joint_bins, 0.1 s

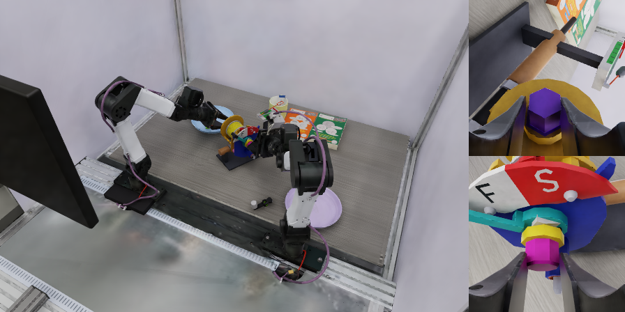R joints 28 81 30 34 -36 10, 272 -35 142, 40 88 -24, 83 -46 -32, 26. L joints -17 82 38 13 12 -83, 360 123 137, 74 -44 -51, 44 -26 86, 24. Camera -623 -412 1006, 65 33 -69, 45 -89 0

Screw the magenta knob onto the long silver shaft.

128 128 128 128 128 128 133 129 128 128 128 128 128 119
